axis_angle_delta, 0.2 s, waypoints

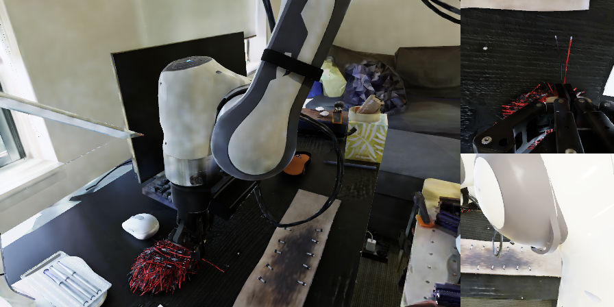R 469 271 77, 5 1 -100, -10 100 1, 4. Camera 158 611 497, 50 -75 -44, -84 -54 -5

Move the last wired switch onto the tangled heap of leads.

position: 4.5 1.4 -1.0; rotation: -0.18 -0.08 0.98 2.5; gripper: 0.0
